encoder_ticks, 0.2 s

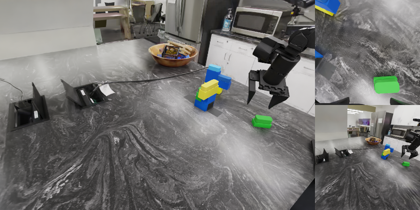R joints -17 77 57 -56 15 56, 236 -80 102, 15 -31 -94, -96 -28 -6, 74. Camera 288 568 460, 43 -69 -58, -84 -54 2
1855,2926,2699,1413,2213,2680,74

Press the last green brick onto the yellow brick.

1846,2878,2635,1456,2240,2603,74
